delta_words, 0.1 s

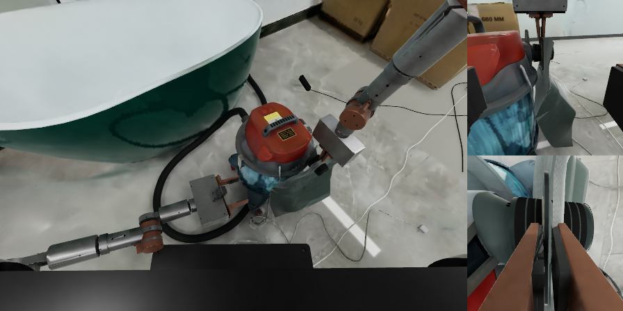R 320 670 384, 0 100 0, 51 0 -86, 4. L 23 671 260, 94 5 34, 34 0 -94, 71. Base. Camera 1089, 1 86 50, 100 -1 0

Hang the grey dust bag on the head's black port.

R right 0 tipaway 0 close 4 L right 0 open 1 B500500500
